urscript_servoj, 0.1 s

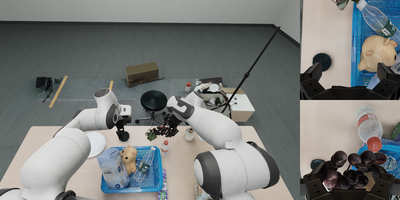R joints 15 4 -6 -127 35 120 14, 486 -75 225, -17 46 -87, -95 -32 1, 70. L joints -5 -24 0 -145 -14 124 39, 416 169 300, 4 -20 -98, -99 -15 -1, 85. Camera -74 1 1110, 68 4 -73, 8 -100 2
servoj([0.2633, 0.0747, -0.1111, -2.2131, 0.6022, 2.0948, 0.2513]) # right
rq_move(45) # right
servoj([-0.0907, -0.4198, -0.0080, -2.5302, -0.2449, 2.1630, 0.6720]) # left
rq_move(0) # left

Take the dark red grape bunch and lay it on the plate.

servoj([0.2925, 0.1065, -0.0798, -2.1805, 0.6292, 2.1194, 0.2980]) # right
rq_move(135) # right
servoj([-0.1161, -0.3352, -0.0127, -2.4859, -0.3185, 2.2245, 0.6504]) # left
